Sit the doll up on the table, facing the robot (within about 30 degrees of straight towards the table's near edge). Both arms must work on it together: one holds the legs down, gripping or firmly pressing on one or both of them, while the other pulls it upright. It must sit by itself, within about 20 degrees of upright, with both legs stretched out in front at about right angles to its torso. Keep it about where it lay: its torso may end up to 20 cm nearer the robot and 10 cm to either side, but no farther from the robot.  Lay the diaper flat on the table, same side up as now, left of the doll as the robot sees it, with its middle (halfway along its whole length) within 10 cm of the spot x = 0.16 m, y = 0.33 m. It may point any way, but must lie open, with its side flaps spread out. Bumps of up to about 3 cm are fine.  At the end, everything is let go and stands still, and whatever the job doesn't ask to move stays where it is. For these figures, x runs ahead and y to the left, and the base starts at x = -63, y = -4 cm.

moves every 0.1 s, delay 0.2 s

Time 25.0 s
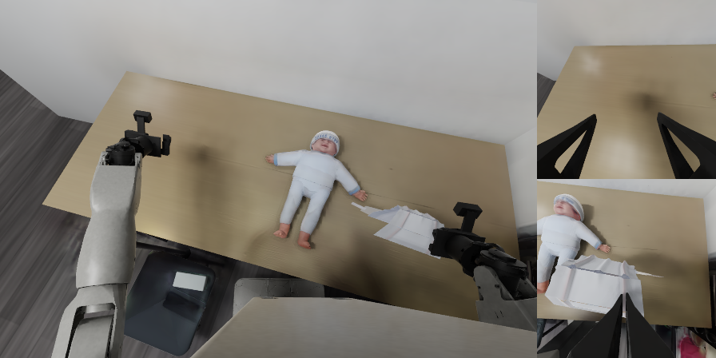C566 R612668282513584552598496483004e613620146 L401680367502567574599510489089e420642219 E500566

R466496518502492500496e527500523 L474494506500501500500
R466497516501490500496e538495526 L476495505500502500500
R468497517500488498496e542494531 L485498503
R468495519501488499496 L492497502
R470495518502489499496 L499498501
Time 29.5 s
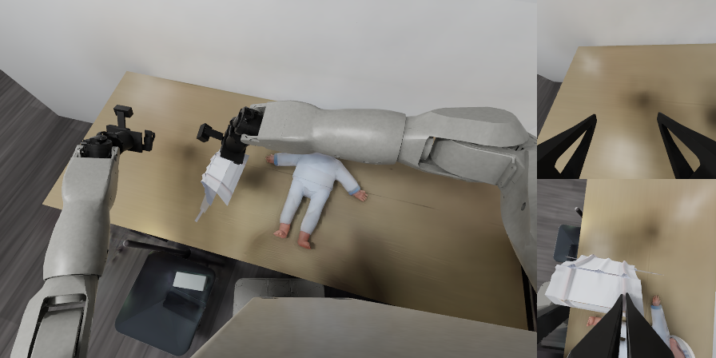C566 R463669343457590510515497599004e585595300 L390678369503568573598511486089e409636223 E500566

R467521507499499495496
R471521507499499495496
R469518507499499496496
R468518508498500496496e449510488
R469517508499500496496e448512484
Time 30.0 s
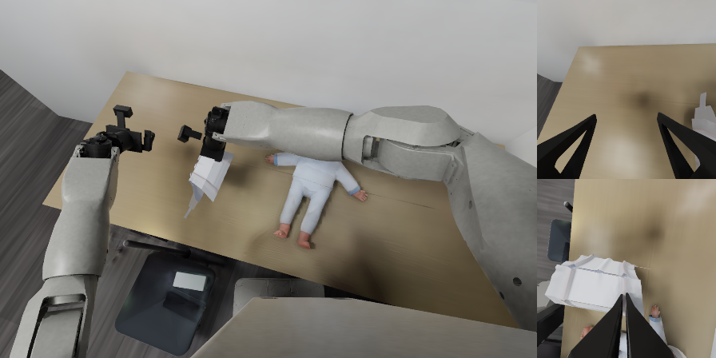C566 R449680347465593507514498599004e562596300 L389678369503568573598511486089e409636223 E500566

R474523501498500496496
R481528499498499496496
R500524496
R518518492e517521491
R527515493e528522493
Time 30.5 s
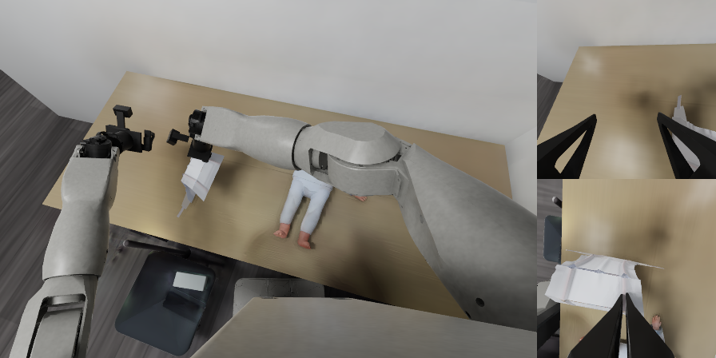C566 R440691350471596506513498599004e545601294 L389678369503568573598511486089e409636222 E500566

R537522494498502498496
R539522491498501497496 Le495497500
R532515490 Le494497500
R531516490499500498496e528515493
R532519489499500497496e524516491
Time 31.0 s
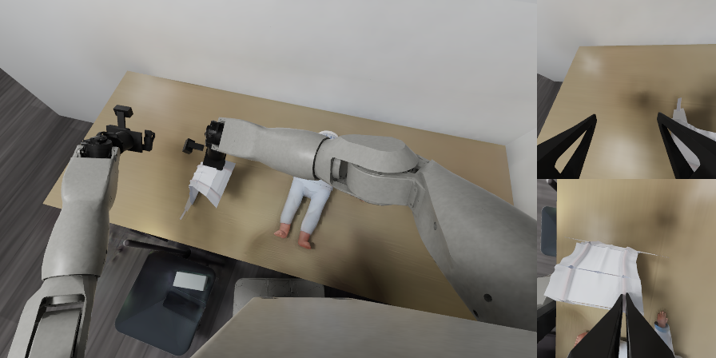C566 R454698346471596504514500599005e556608292 L390678369503568573598510486089e409636222 E500566

R530521488498501496496
R530524489497501493496
R527524491497500491496
R521521492497500492496
R519523494497500491496e492509492
